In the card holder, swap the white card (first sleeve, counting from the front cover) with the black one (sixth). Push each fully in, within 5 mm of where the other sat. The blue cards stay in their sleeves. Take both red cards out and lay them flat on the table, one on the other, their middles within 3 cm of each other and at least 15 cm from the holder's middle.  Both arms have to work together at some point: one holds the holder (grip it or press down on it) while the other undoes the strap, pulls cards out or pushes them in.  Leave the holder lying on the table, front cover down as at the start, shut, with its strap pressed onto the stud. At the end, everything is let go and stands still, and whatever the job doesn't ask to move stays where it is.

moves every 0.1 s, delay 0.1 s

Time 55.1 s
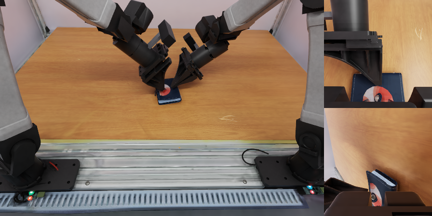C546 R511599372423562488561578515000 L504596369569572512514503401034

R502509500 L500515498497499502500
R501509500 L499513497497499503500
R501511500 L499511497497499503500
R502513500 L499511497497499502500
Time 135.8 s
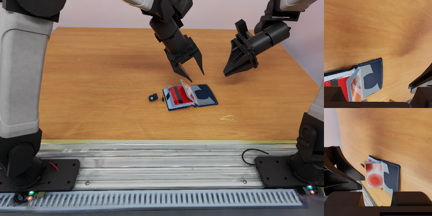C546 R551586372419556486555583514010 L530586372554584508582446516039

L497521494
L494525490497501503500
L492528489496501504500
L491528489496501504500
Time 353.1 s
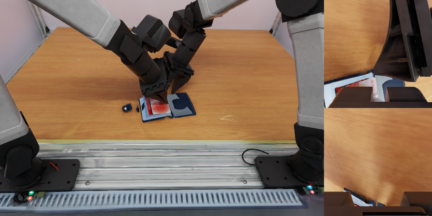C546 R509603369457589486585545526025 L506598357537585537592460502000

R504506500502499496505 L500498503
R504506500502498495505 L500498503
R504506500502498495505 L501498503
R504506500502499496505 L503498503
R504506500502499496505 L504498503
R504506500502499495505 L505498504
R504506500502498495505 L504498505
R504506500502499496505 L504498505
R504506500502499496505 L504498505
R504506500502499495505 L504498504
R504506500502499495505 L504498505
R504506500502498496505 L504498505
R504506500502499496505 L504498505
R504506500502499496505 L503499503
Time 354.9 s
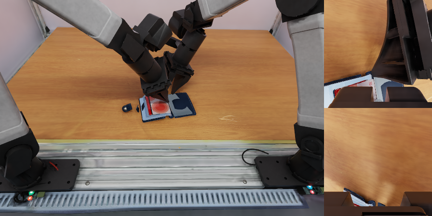C546 R509603369457589486585546526025 L507598357536585538592460502000

R504506500502499496505
R504506500502498495505
R504506500502498495505
R504506500502499496505 L501501500
R504506500502499496505 L500502500
R504506500502499495505 L500503500500500501500
R504506500502499495505 L499504499
R504506500502499496505 L499504499
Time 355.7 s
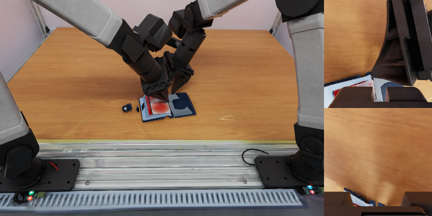C546 R509603369457589486585546526025 L507598358536585538592460502000

R504506500502499496505 L499504498499500501500
R504506500502498495505 L498506498
R504506500502498495500 L498507498498500502500
R504506500502499496500 L497508497498500502500
R504506500502499496500 L497509497498500503500
R504506500502498495500 L496511496498500503500
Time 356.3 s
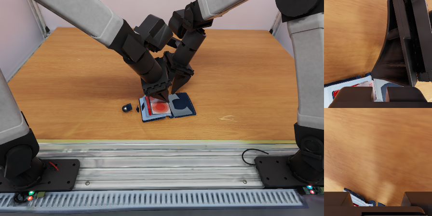C546 R509603369457589486585546526026 L507598358536585538592460502000

R504506500502499495500 L495512496497500503500
R504506500502499496500 L495512495497501503500
R504506500502499496500 L495511495498501503500
R504506500502499495500 L494510494498501503500
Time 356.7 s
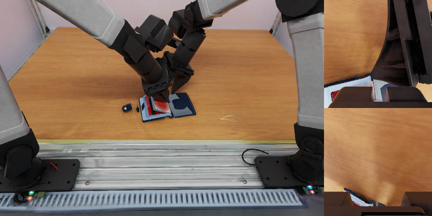C546 R509603369457589486585546526026 L508599358536586538592460503000

R504506500502499495500 L494508495498501503500
R504506500502499496500 L495506495
R504506500502498496500 L495506495
R504506500502498495500 L495506496
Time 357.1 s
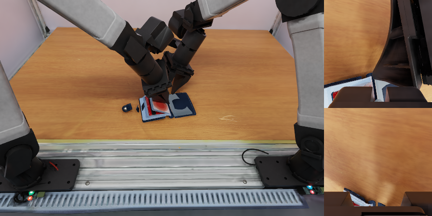C546 R509603369457589486585546526026 L508600358535586537592461503000

R504506500502499495500 L495506496
R504506500502498496500 L495505496
R504506500502498496500 L496505496
R504506500502499495500 L496505496
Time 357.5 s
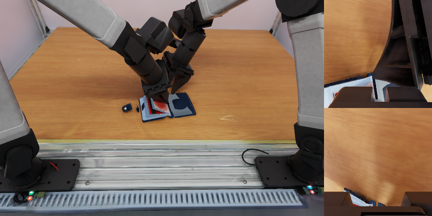C546 R509603369457589486585546526026 L507600358535586537592461504000

R504506500502499495500 L496504497
R504506500502498496500 L497504497
R504506500502499496500 L497504497
R504506500502498495500 L497504497
R504506500502498495500 L497504497
R504506500502499496500 L497504497
R504506500502499496500 L497503497
R504506500502499495500 L497503497
R504506500502499495500 L498503498
R504506500502499496500 L498503498
R504506500502498496500 L498503498
R504506500502498495500 L498502498
R504506500502499495500 L498502499
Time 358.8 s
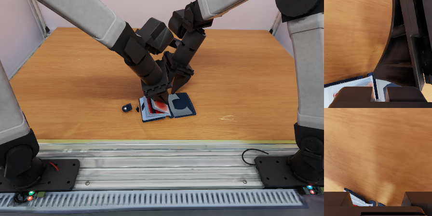C546 R509603369457589486585546526026 L507600358535586537592461503000

R504506501502499496500 L499502499
R504506500502499496500 L499502499
R504506500502498495500 L499502499
R504506500502499495500 L499502499
R504506501502499496500 L499502499
R504506500502499496500 L499502499
R504506500502498496500 L499502499
R504506500502498495500 L499501499
R504506500502499495500 L499502499
R504506501502499496500 L499501499
R504506501502499496500 L499498500501500500500
R504506500502498495500 L500495501
R504506500502498495500 L501492501502500499500
R504506500502499496500 L502488502
R504506501502499496500 L503485503503500498500
R504506500502499495500 L504482503503500497500
R504506500502498495500 L502482503503500497500
R504506500502498496500 L501483503503500497500
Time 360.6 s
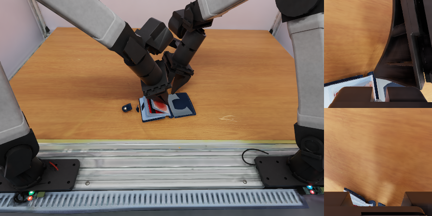C546 R509603369457589486585546526026 L507600357535586536592462503000

R504506501502498496500 L501486504503500497500
R504506501502498496500 L502489504503500497500
R505506501502499496500 L503489504503500497500
R505506501502499496500 L503489504503500497500
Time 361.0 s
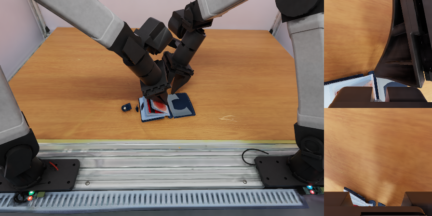C546 R509603369457589485585546526026 L507600357535586536592462502000

R505506501502499495500 L502489504503499497500
R505506501502498496500 L502489504502499497500
R505506501502499496500 L502489504502499497500
R505506501502499496500 L503489504502499497500
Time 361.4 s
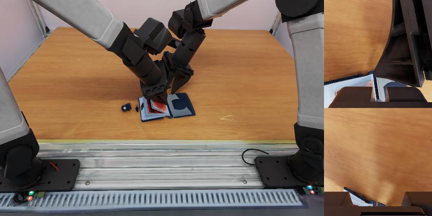C546 R509603369457589485585546526026 L507600357535586537592461502000

R505506501502499496500 L503489503502500497500
R505506501502499495500 L504490504502500498500
R505506501502499495500 L504491504
R505506501502499496500 L504492504
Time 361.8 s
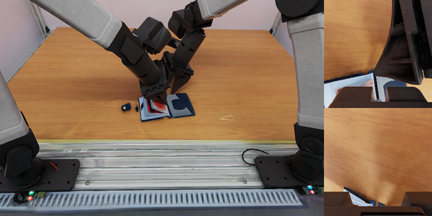C546 R509603369457589485585546526026 L506600356535586537592461502000

R505506501502499496500 L505492504
R505506501502499495500 L504493504
R505506501502499495500 L504494505
R505506501502499496500 L504494505
